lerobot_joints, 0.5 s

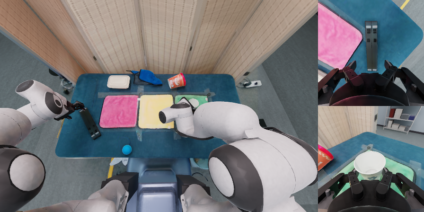R joints -7 25 22 -130 -97 123 101, 572 -248 87, 49 -66 -56, -80 -60 2, 64. L joints 5 10 27 -129 -7 138 133, 454 533 155, 0 0 -100, -63 78 0, 85. Camera 210 -29 875, 41 3 -91, 4 -100 -1
{"right_j1.pos": -6.8, "right_j2.pos": 25.2, "right_j3.pos": 21.7, "right_j4.pos": -130.0, "right_j5.pos": -96.8, "right_j6.pos": 122.7, "right_j7.pos": 100.6, "right_grip.pos": 75, "left_j1.pos": 5.0, "left_j2.pos": 10.2, "left_j3.pos": 27.0, "left_j4.pos": -129.2, "left_j5.pos": -7.0, "left_j6.pos": 137.9, "left_j7.pos": 132.9, "left_grip.pos": 100}

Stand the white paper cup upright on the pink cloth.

{"right_j1.pos": -1.9, "right_j2.pos": 24.5, "right_j3.pos": 25.0, "right_j4.pos": -131.1, "right_j5.pos": -96.3, "right_j6.pos": 121.2, "right_j7.pos": 101.1, "right_grip.pos": 75, "left_j1.pos": 5.0, "left_j2.pos": 10.2, "left_j3.pos": 27.0, "left_j4.pos": -129.2, "left_j5.pos": -7.0, "left_j6.pos": 137.9, "left_j7.pos": 132.9, "left_grip.pos": 100}
